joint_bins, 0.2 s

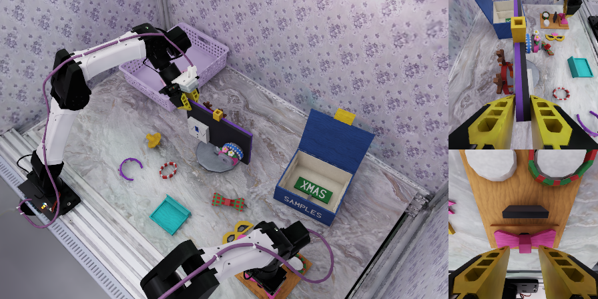R joints -14 82 47 -57 1 -15, 205 -359 44, -4 -2 -100, 0 -100 2, 41. L joints -11 126 120 -75 44 74, 431 112 176, 1 -70 -71, -100 -3 2, 18. Camera -68 -481 1057, 42 38 -82, 67 -74 -1

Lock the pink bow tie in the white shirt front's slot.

129 128 128 128 128 129 115 128 128 128 128 128 128 49
